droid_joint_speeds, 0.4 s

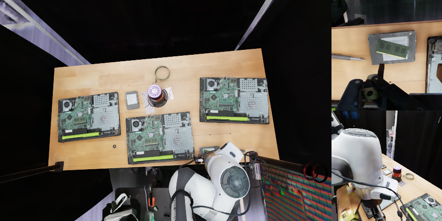R joints -19 -5 7 -164 8 164 -28, 364 -85 99, 7 0 -100, -12 99 -1, 79. Camera 424 58 861, 16 10 -98, 13 -99 -8

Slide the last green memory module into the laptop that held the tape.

[-0.07, 0.15, -0.02, 0.04, -0.12, 0.09, 0.38, 0.11]
